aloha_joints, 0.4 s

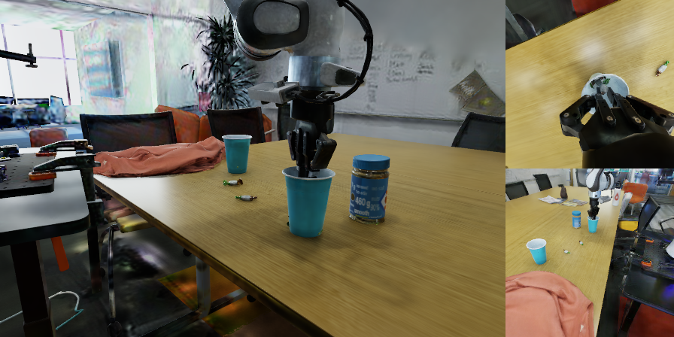R joints -31 44 3 -105 -2 148 -18, 552 -300 102, -2 2 -100, 18 98 1, 21. Camera 158 -759 267, 50 83 -23, 86 -51 0
[-0.548, 0.763, 0.046, -1.828, -0.040, 2.585, -0.320, 0.24]

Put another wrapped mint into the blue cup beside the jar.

[-0.536, 0.784, 0.037, -1.812, -0.049, 2.614, -0.307, 0.41]
